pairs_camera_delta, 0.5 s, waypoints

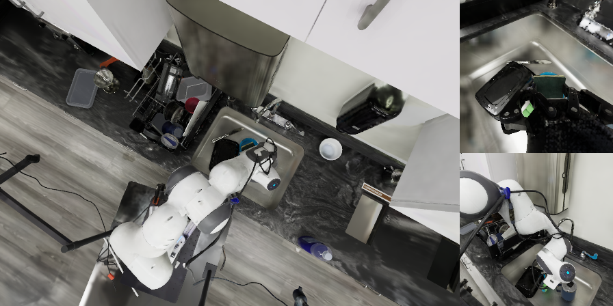R 103 -27 1261, -26 -48 84, 92 -39 7, 66. Camera 1346, 0 -16 -99

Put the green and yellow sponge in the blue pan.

position x=+12 y=-13 z=+42 rotation rx=-0.4 ry=+0.2 rz=-0.7 grip=-40
